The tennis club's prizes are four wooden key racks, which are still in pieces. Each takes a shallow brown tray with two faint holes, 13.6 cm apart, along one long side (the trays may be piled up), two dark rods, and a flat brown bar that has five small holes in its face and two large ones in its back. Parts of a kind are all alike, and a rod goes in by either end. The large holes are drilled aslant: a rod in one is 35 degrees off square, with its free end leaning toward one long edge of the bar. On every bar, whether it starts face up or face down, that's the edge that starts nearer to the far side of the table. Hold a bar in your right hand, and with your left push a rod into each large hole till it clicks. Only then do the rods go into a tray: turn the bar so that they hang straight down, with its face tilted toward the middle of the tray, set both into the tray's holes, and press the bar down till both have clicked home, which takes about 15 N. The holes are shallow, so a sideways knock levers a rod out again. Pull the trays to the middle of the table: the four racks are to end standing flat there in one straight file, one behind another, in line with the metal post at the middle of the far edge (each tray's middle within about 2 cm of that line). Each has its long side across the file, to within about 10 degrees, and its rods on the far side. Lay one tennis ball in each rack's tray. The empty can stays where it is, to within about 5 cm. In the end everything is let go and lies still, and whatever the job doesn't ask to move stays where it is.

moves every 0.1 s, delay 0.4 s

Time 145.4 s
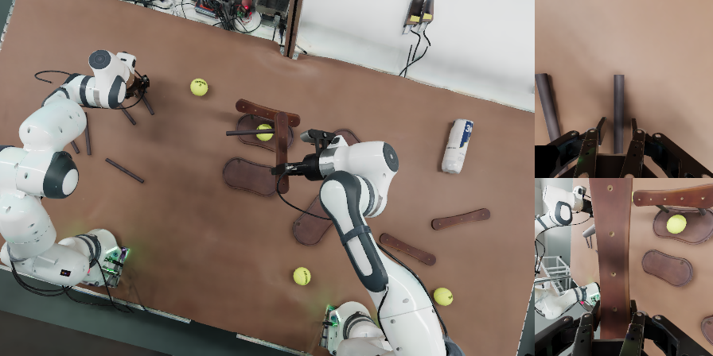C587 R508764271432573495573568503041e580695158 L368862361501600500586499552037e350724267

L499497497
L500497497
L500497497
L500497497
L500497497
L500498497
L499499497
L499500497
L499501497
L499501498
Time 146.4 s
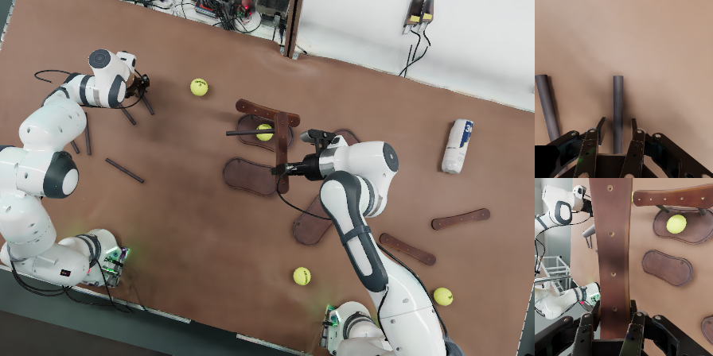C587 R508764271432573495573568503041e580695158 L368861361501600500586499552037e350725267

hold
hold
hold
hold
L500500501500500500464
